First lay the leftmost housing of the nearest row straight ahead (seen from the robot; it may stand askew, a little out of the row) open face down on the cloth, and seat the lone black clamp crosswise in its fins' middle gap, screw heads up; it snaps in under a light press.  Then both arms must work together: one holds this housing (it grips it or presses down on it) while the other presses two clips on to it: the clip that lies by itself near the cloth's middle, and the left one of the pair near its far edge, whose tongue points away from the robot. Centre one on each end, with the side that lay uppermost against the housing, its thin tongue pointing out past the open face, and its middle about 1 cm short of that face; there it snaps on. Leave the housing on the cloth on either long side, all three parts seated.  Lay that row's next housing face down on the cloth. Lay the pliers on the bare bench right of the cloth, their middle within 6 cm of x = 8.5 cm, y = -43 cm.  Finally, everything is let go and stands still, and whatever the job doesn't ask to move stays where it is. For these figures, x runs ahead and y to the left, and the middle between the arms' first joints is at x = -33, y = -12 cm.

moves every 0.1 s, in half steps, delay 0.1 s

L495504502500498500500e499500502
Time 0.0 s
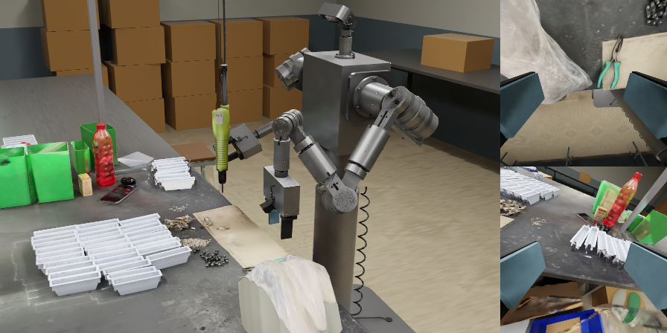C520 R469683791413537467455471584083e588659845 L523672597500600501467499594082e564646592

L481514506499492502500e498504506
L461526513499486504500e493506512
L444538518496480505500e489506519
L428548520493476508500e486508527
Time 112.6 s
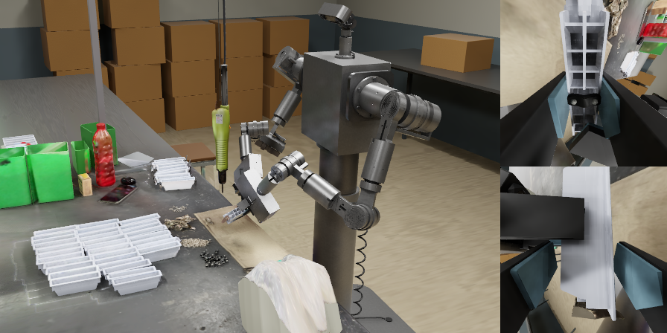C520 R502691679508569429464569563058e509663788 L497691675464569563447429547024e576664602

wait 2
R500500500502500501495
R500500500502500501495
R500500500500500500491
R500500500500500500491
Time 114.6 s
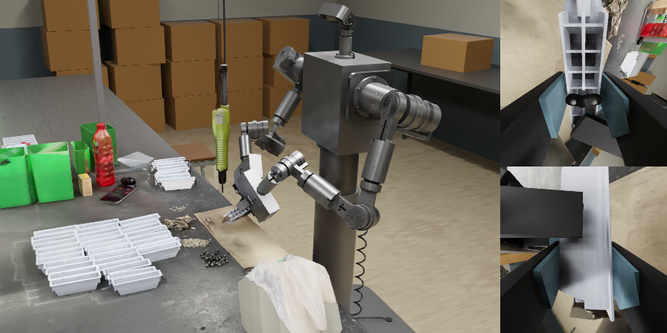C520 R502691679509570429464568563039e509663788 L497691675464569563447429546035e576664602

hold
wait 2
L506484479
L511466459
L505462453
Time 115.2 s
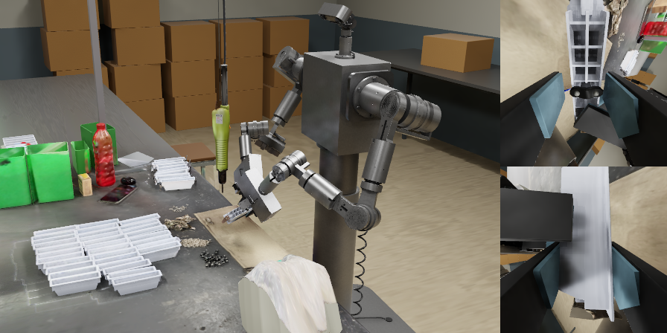C520 R502691679509570429464568563039e509663788 L498689672465569564447429547039e577663600

L498462452
L490462452
L484462451
L489478472
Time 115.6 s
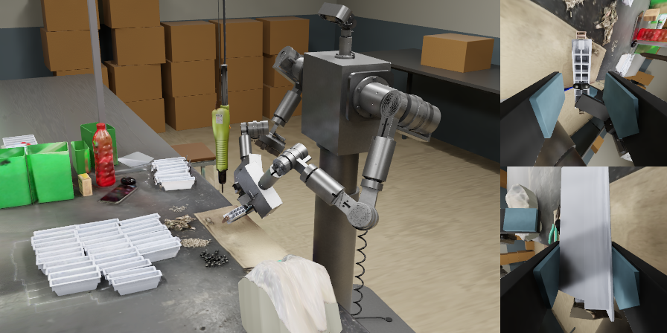C520 R502691679509570429464568563039e509663788 L498680662465569564446429546039e576658592

L496494494
hold
hold
R498510506505494510500e496498500
R494536523515478535500e487492500
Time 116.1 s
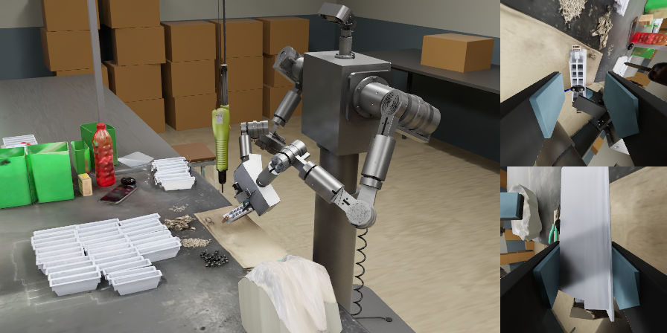C520 R502692679508571430462567563039e509662788 L496678660464568563447429546039e575655590

R484560543528462562500e480488503
R473570556538454576500e475482499
R463560559539450574500e474482501
R462546552535456562500e480486503
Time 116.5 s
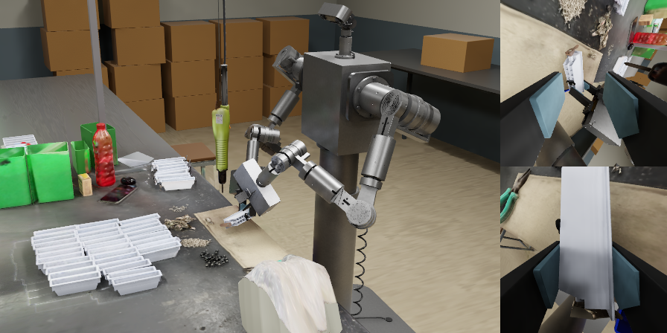C520 R498704689489584447420524555039e505660788 L496678660464568563447429546039e575655590

R473526533521474540500e489492502
R491508512508492514500e495498502
hold
hold
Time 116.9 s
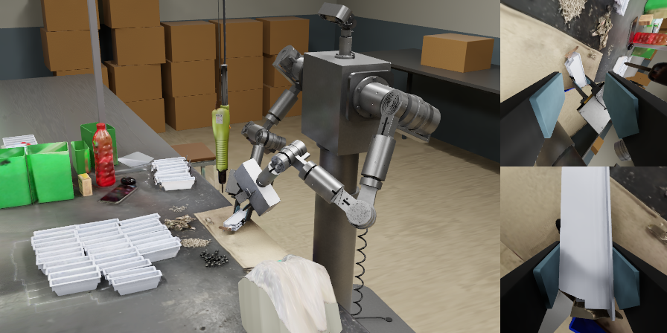C520 R494709695476587456410497543039e503658788 L496678660464568563447429546039e575655590

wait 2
R500502500
R500504500
R500506500
R500506500
R499504502
R500504500
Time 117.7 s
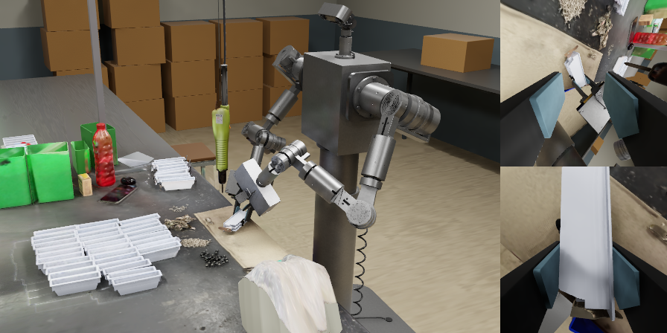C520 R494709695476587456410497543039e503658788 L496678660464568563447429546039e575655590

R500506500
R500506500
R500506500
R500504500e490494503
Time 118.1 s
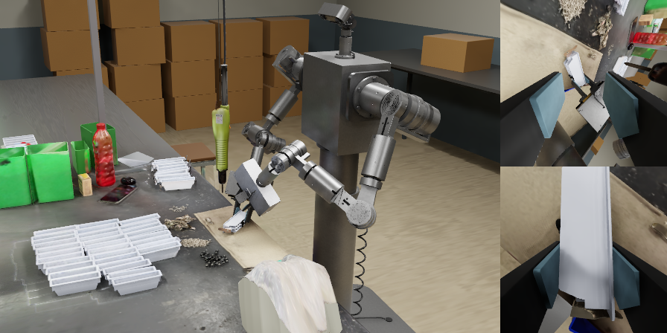C520 R493710695476587456410497543039e503658788 L496678660464568563447429546039e575655590

R502504501e490494503
R497504501
R500506500
R500506500
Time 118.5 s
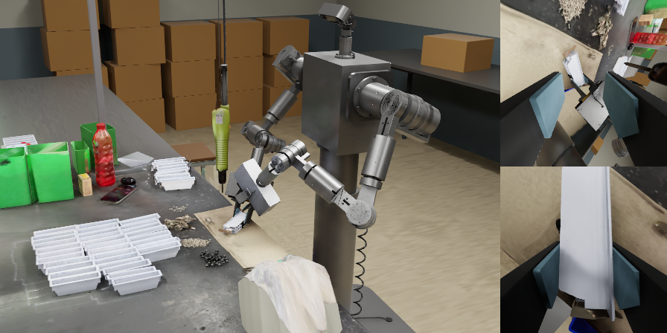C520 R494711695476587456410497543039e502658788 L496678660464568563447429546039e575655590

R500504500
R500504500
R500506500
R500500500
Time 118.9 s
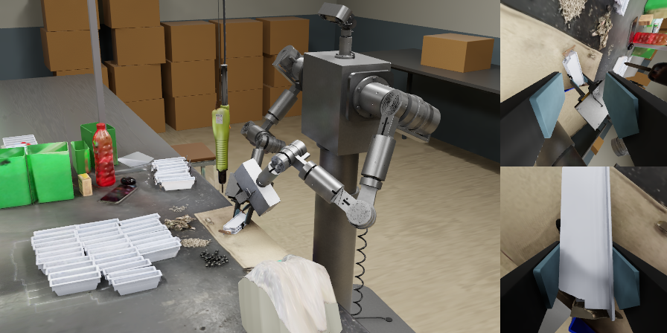C520 R493712694476586456410497543039e502658788 L496678660464568563447429546039e575655590

R500500500
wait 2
R500496500
R500492500
R500496500
hold
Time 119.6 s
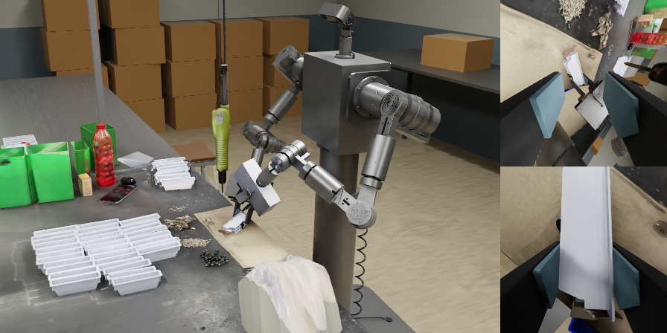C520 R493712695476587456410497543038e502658788 L496678660464568563447429546039e575655590

hold
hold
R500500500500500500514
R500500500500500500514
R500500500500500500506
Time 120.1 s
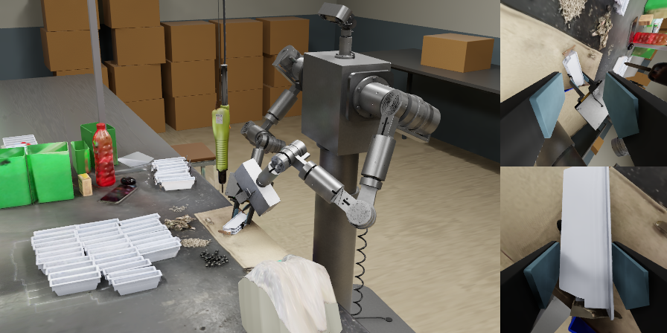C520 R493712695476587456410497543049e502658788 L496678660464568563447429546039e575655590

hold
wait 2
R507480509
R512462519
R511456521
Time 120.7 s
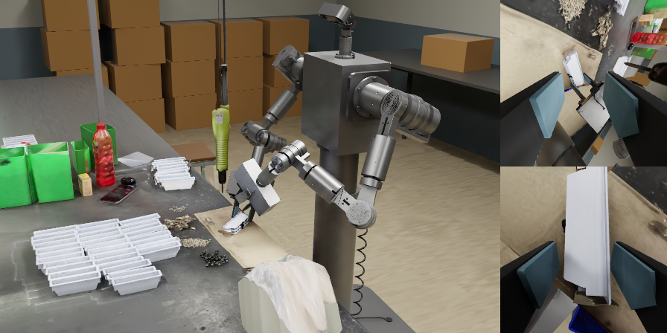C520 R495709696476587456410497542052e502658789 L496678660464568563447429546039e575655590

R511456521
R507476511
R502494501
hold
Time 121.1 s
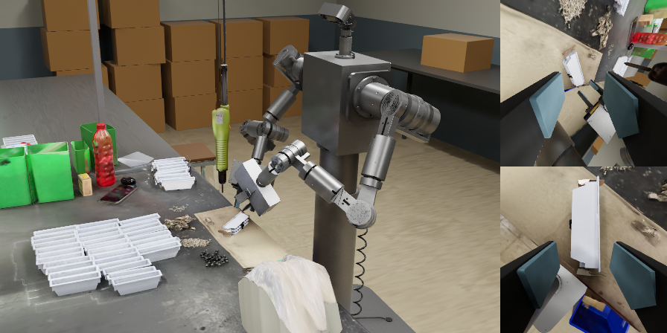C520 R496702699476587456409497542052e500657790 L496678660464568563447429546039e575655590

hold
L497502497e497498501
L484512492496498500500e494500504
L469524486490494503500e490502511
L458532482485490505500e486502516
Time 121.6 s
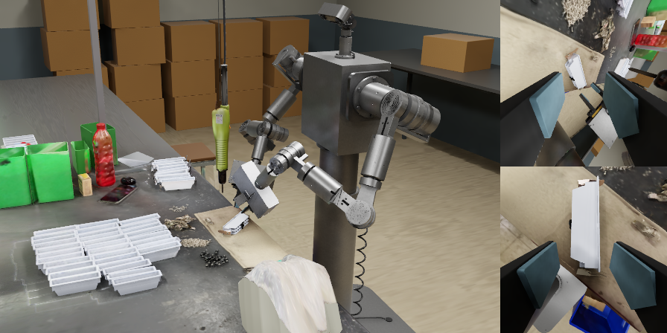C520 R496702699476587456410497542052e500657790 L494681658463570561446430547039e575656591

L449540477481488506500e482502521
L441546470478488507500e478504526
L436548466474488507500e474502531
L434548465469490510500e472502535
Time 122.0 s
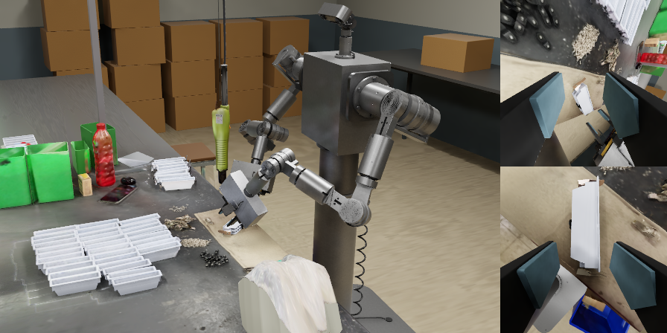C520 R496702699476587456410497542052e500657790 L482690652454577545445436553039e571656596

L434544465466492511500e472500536
L436538466464494512500e471500538
L438528466460496515500e473498539
L440520471460498515500e473498539
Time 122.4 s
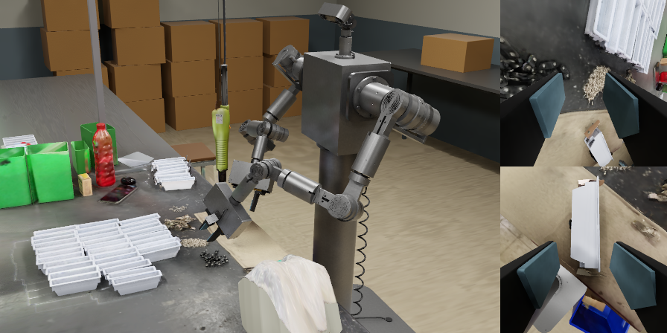C520 R496702699476587456410497542052e500657790 L467699643444581520446447566039e564656604

L443510477460500515500e473496539
L445500482460504515500e475494538
L448492489462506516500e478494537
L455486496465506515500e481494534
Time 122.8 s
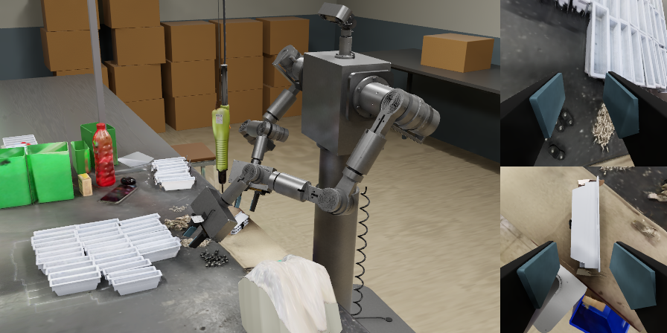C520 R496702699476587456410497542052e500657790 L454701637434575496453464580039e559655613

L461482502467508513500e483494530
L466480506472508513500e487494525
L474482507477508511500e490496522
L483486506485506507500e493496514
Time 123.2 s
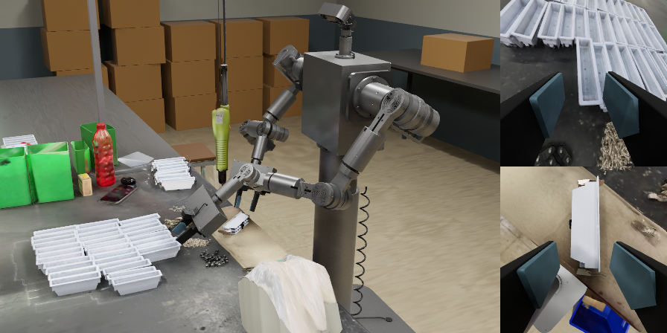C520 R496702699476587456410497542052e500657790 L446697638426565482461480590039e555654619

L490492505492502504500e495496509
L495496502e497498503
hold
hold
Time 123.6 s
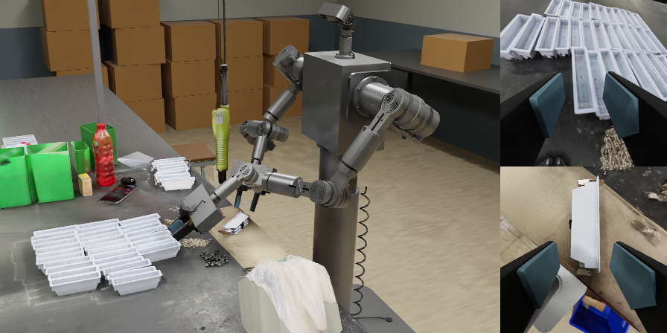C520 R496702699476587456410497542052e500657790 L444695638424562480463484592039e554653621

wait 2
L491514495e497498503
L477540487e491494512
L478544485e491492514
L493520491e496496505
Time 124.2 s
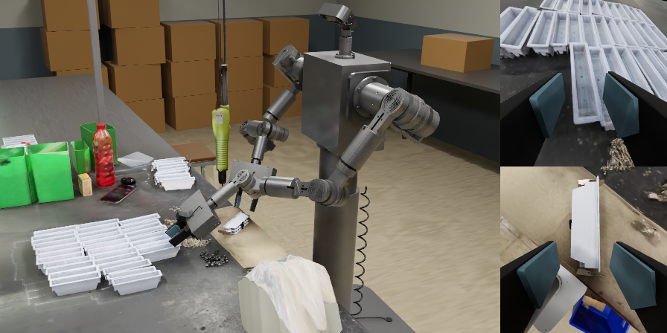C520 R496702699476587456410497542052e500657790 L441701637424562481464485592039e553653622

L499504497
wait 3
L502502501
L501504498
L500504500
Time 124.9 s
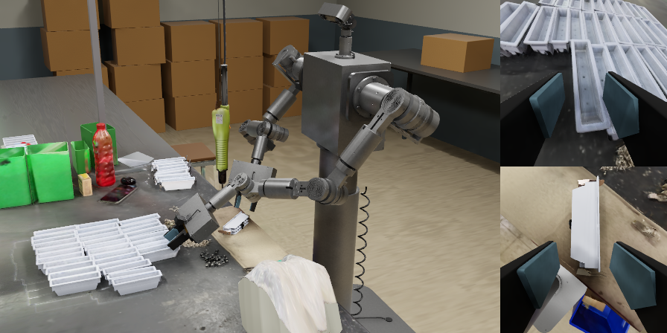C520 R496702699476587456410497542052e500657790 L440702637424562480464484592039e553652623

L502504501e508512518
L502506501e510514519
L502508501
L500506500
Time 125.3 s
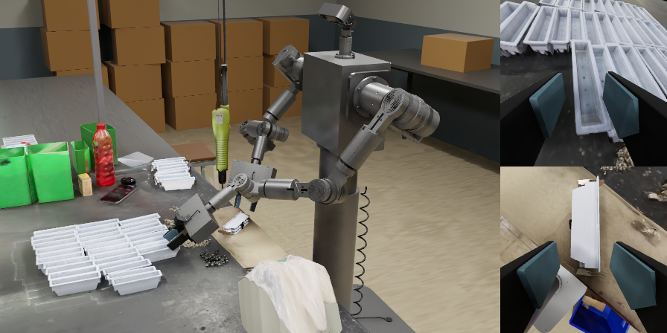C520 R496702699476587456410497542052e500657790 L440702636424562480463484592039e554654625

L500504500
L500504500
L500506500
L502506501
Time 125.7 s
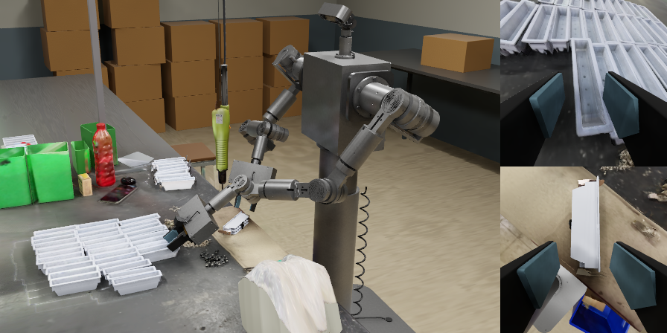C520 R496702699476587456410497542052e500657790 L439703636424562480464485592039e554654625

L502504501
L500500500
hold
hold
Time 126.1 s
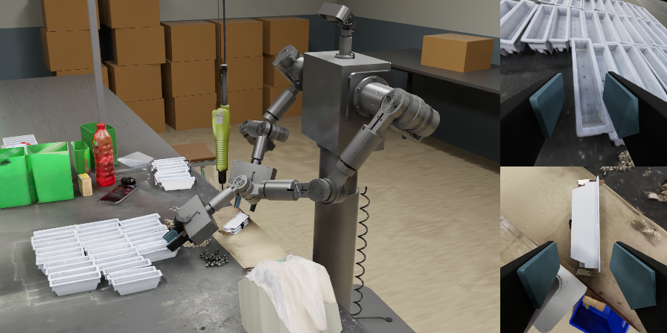C520 R496702699476587456410497542052e500657790 L439703637424561480463484592039e554654625

hold
L501504498
L501506496
L506506489
L511504483
